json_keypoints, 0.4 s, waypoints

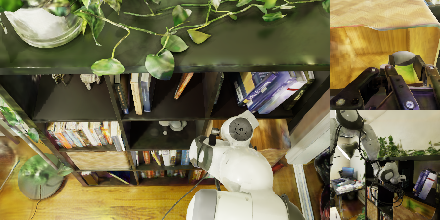R 542 -151 344, 32 -9 -94, 21 98 -2, 34. Camera 76 118 1518, 45 -2 -89, -5 -100 0
{"arm": {"points": [502.7, -139.7, 457.5, 535.8, -177.2, 345.1, 547.3, -124.6, 343.9]}}

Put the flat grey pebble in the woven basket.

{"arm": {"points": [503.8, -146.0, 439.3, 535.5, -193.2, 327.3, 551.0, -120.7, 325.7]}}
